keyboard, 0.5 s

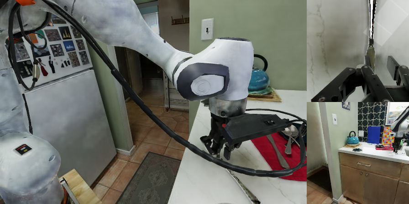R 178 373 354, 2 100 1, -98 2 -21, 34. Camera 410, -4 42 91, 100 10 0

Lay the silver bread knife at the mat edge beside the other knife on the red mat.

> d18 f13 s38
